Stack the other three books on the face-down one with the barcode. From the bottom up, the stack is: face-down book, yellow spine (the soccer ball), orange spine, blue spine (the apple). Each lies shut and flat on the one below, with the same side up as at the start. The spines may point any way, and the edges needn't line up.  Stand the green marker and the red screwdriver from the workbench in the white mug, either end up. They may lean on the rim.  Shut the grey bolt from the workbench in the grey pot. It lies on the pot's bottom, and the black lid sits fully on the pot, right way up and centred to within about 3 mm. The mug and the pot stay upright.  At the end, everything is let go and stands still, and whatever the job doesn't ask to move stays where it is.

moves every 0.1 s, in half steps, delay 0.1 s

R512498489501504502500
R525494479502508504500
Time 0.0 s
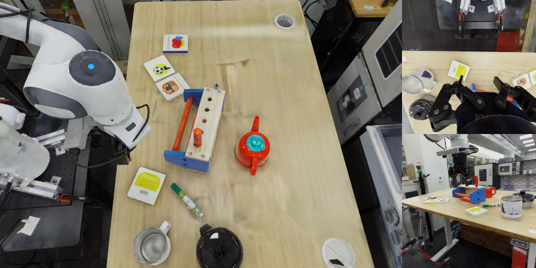C563 R450675331493600505497494600089e342568338

R550500459504518507500
R573506441506526511500
R594520423509538516460
R611532411510546522460
R626544401512556530464
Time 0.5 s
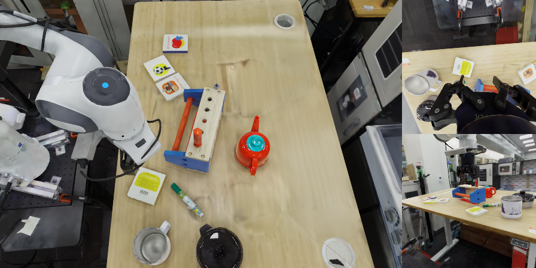C563 R458676323492599509510492599080e352569337

R639552396512564534473
R642556397510564538483
R641558399510560538492
R631556410506554536500
R624552418505548534500
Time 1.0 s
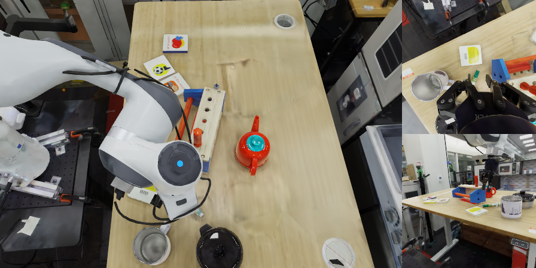C563 R478685305481596521547490588049e385579332

R611546427504540528500
R602542432503534526500
R585540444502528520500
R572540453501524518500
R552528469501516513500
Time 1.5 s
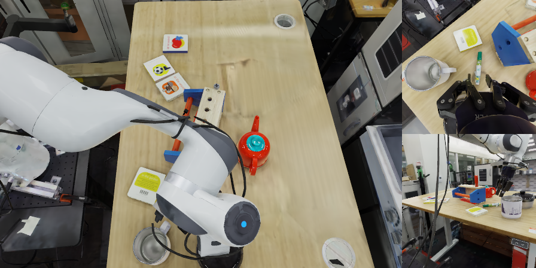C563 R494695293472592528567497574049e408599324

R534512483500510509500
R523498492500506504500
R515488498
R509484500
R504486500
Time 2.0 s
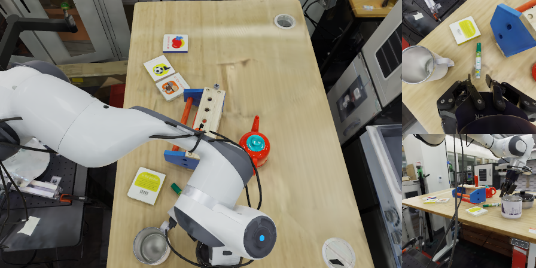C563 R499699290470591529570500571049e414609321

R504492500
R504498498
hold
hold
hold
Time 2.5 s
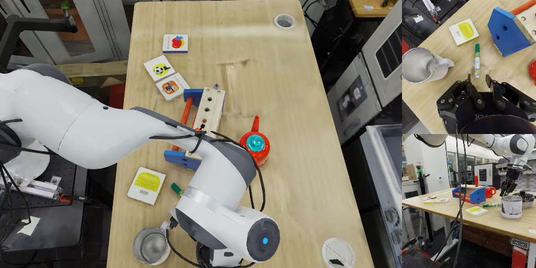C563 R499697290470591530571500570049e414610320

hold
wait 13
R494514510
R487532518
R482550526
R481564529
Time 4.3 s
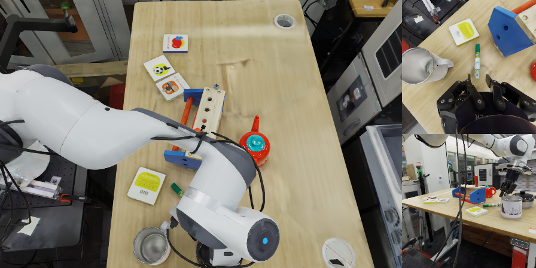C563 R499698290469590530571501570049e414611320

R482558526
R484548520
R489528513
R494512506
R499504503501498493500
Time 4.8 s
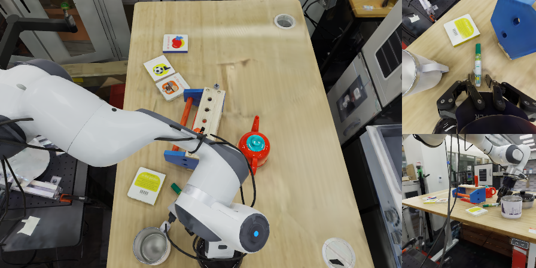C563 R496708294468590530572502570049e415610322

R501502502501498493500
R501504502499498494500
R502506499499498494500
R500506500
R498504501
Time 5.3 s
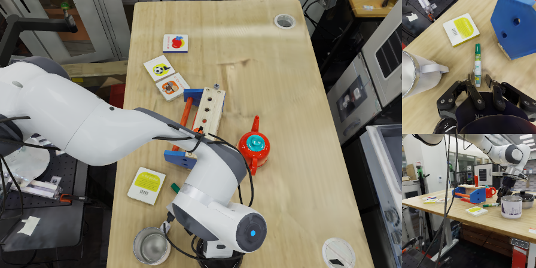C563 R496708295470590531572501570049e414608323

hold
hold
hold
hold
hold
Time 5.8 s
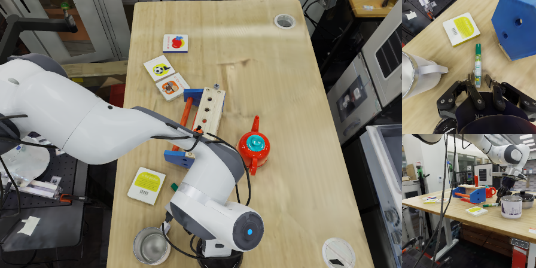C563 R495708295470591530571500570049e413607323

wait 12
R501500497501498502460
R501500497501498502460
R501500497501498502460
R501500497501498502465
R501500497501500502474
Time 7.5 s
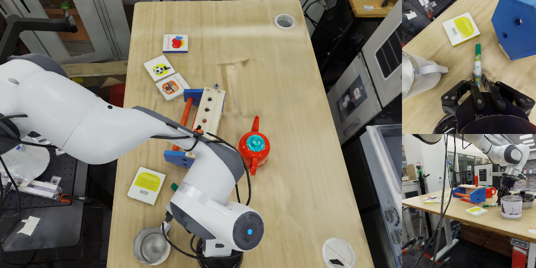C563 R496708295471591530571500570023e413607323

R501502497501500502481
R499502498501500502481
R499502498501500502481
hold
hold
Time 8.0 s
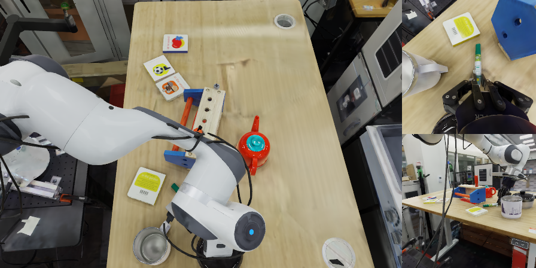C563 R496708295470590530571500571019e413608323

hold
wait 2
R498482501
R498462501
R496434497499494489490
R497408495498486476490
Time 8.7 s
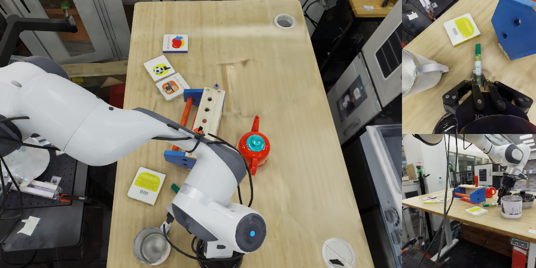C563 R496707294470590531571500571019e413607323

R487382489497476458490
R478366485496470443490
R459360479491462430490
R442360477487456423490
R427368476482450418490
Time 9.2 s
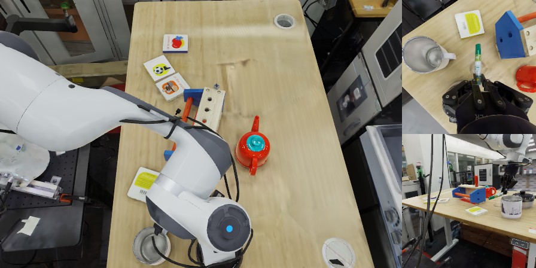C563 R500688287492597524555485582019e401593325

R418378477478448419490
R416392480475452422490
R416402480475454425490
R419416478474460432490
R424424474472464438490
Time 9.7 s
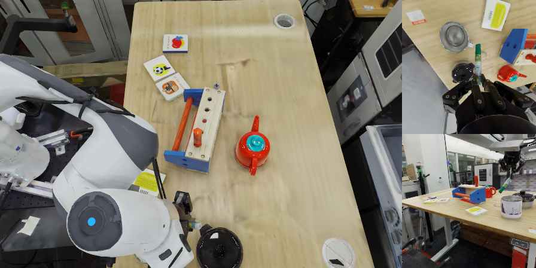C563 R492666277532594513516481597019e374574329

R426440470473472447490
R430452468474478453490
R440482474477484462490
R448508481480486468490
R461516496486492478490
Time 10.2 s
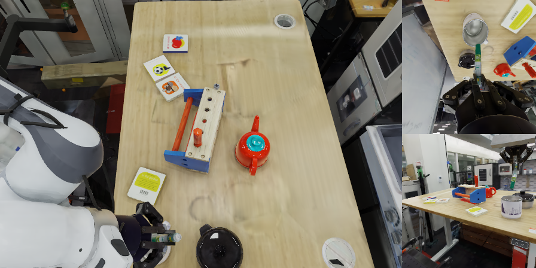C563 R484656268556582508494494600019e357569332

R473516506491498487490
R482506512495500491490
R486498517496502493490
R487494514498504492490
R487496514499504494490
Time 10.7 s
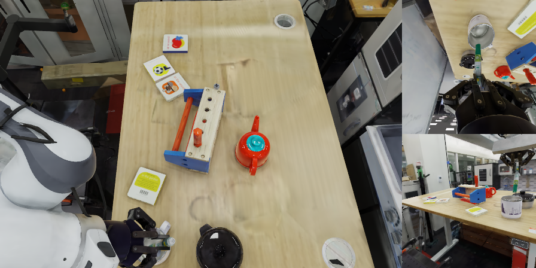C563 R481659266560580507490499600019e356569332

R484498513500502496490
R485500510
R489500506
R495500503
hold
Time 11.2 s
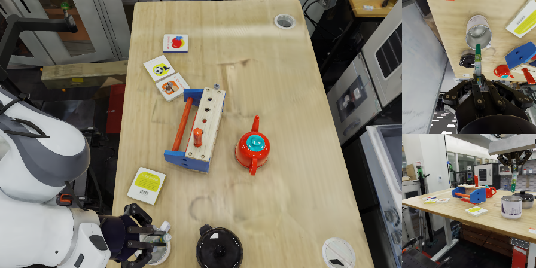C563 R479658268562578505492500600019e352569333

R504502498
R505502497
R504502495
R504502495
R504502495
R504502495
R504502495
R504502495
R504502495
R504502495
R504500495
R504498495
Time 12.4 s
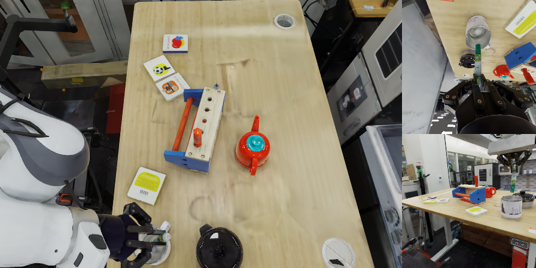C563 R479658268562578506492500600019e352569333

hold
hold
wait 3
R496516502
R496530500
R491552500
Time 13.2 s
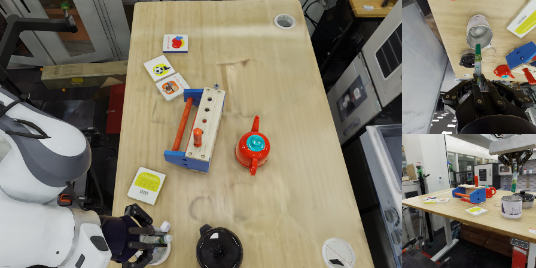C563 R480658267562578505492500600019e353569332

R487570501
R480582502
R476588502
R474586503
R474580503
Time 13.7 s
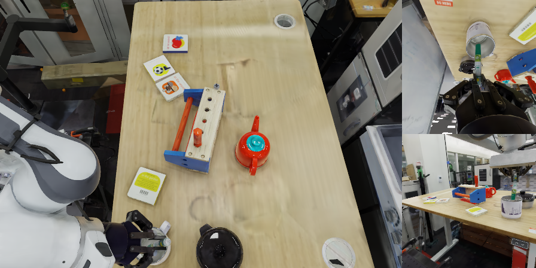C563 R478669267562578506491499600019e358569331

R477568504
R479558503
R481544503
R484532504
R487518505
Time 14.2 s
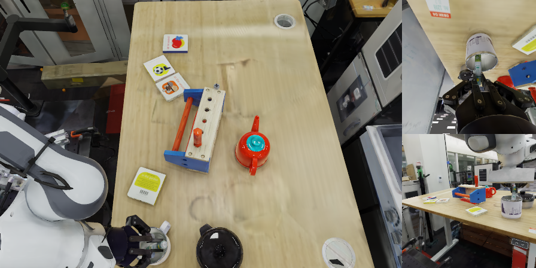C563 R475682266562578507491499600019e363571330

R489510506
R492504507
R492504507
R492504507
R492504507
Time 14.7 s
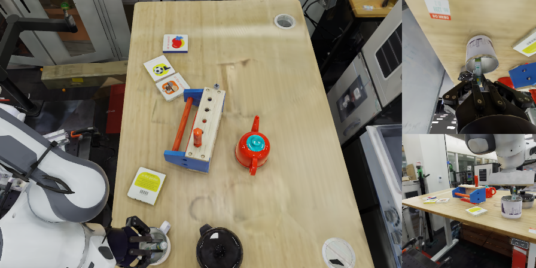C563 R475683266562578506491499600019e364571330

R492502507
R492500507
R494498506
R496494505
R497492504
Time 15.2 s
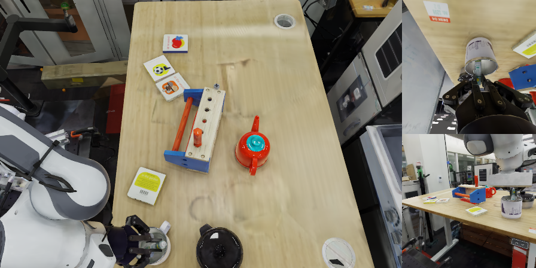C563 R474685267561579505492500600019e364571330

R499492503
R498494501
hold
hold
hold
